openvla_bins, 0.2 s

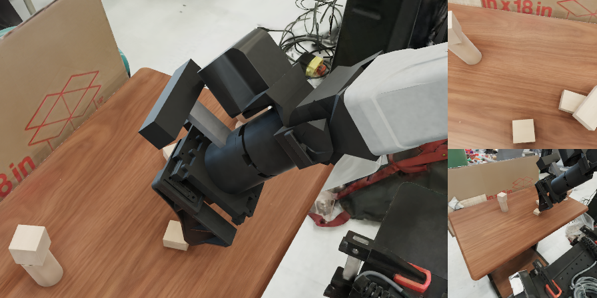R -23 77 641, -64 36 68, 31 -69 65, 57. Camera 572, 0 -69 -72

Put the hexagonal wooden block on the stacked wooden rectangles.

129 132 129 126 127 122 197
